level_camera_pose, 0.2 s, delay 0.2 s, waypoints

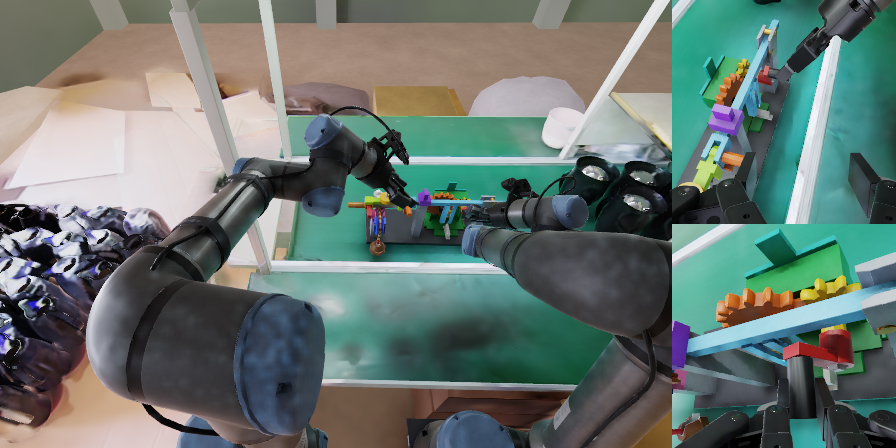R 393 761 671, -38 71 59, 87 50 -4, 19. L 176 600 608, 69 71 15, 22 -1 -98, 64. Camera 914, -1 76 65, 100 1 0
R598690418462571559587550496019 L544650402569571515522499402064

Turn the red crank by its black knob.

R604689418461571559587550497000
